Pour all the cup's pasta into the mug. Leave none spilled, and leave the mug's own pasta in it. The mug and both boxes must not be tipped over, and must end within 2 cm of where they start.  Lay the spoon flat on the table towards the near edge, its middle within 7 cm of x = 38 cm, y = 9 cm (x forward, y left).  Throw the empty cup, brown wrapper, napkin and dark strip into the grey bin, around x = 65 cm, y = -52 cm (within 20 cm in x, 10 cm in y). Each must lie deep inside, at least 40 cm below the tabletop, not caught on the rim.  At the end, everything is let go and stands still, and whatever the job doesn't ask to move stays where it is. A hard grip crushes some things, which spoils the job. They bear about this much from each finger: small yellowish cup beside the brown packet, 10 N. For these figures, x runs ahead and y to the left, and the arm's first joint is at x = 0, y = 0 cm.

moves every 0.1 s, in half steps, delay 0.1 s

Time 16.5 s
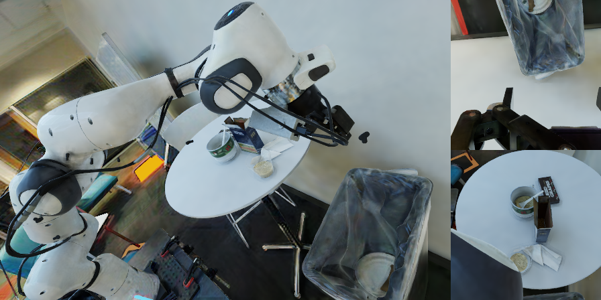C530 R520587361524597510449504586087e384520347

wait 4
R493504512503498505500e504504501
R473516541507496515500e508510506
R441530583515490529500e512518516
R406538628524484544500e518526525
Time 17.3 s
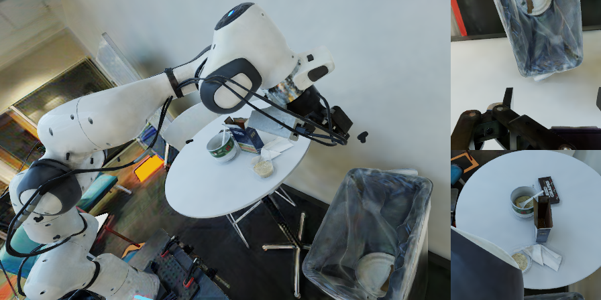C530 R517588364519598511448501585087e384520348

R381538661531478554500e524536531
R369528672532474558500e528544534
R373516663531472556500e532552534
R392506638527472547500e531552530
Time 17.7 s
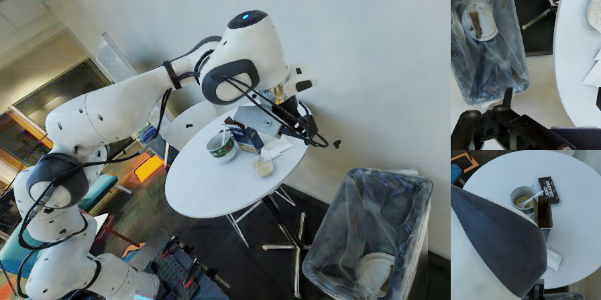C530 R496593388489596525442474577087e385521352

R426500599522478534500e530548522
R464498556515486521500e527542510
R492496527511494512500
R505496511510496506500
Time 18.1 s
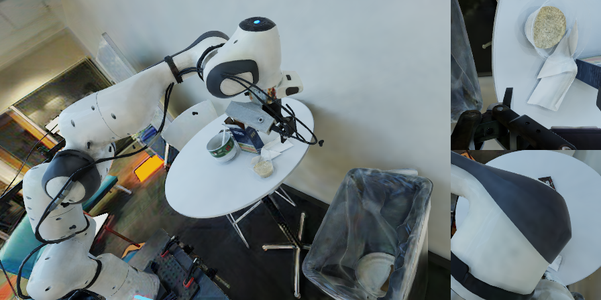C530 R486594399474592529441461570087e386524355

R508496508507498504500
R508496506507498504500
R508496506507498504500
R512496506506500501500
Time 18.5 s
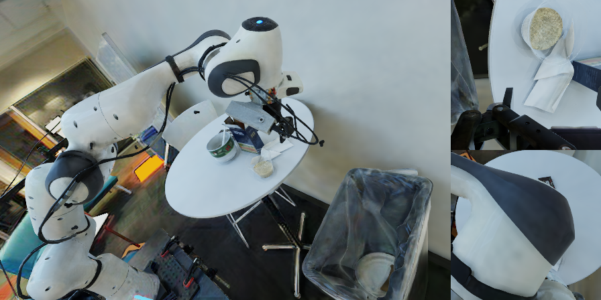C530 R485594400472591530441459569087e387526355

R513492505
R511488504
R505486505
R501488504
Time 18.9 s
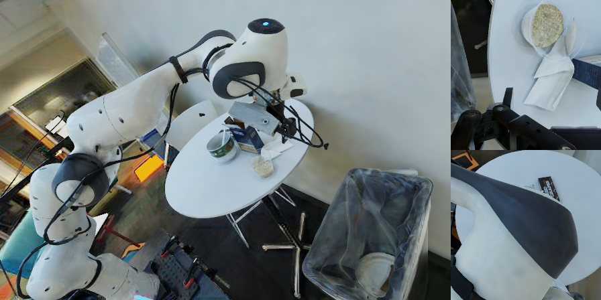C530 R487594400472591532441458569087e389528355

R499494502
hold
R496500501
R496500501
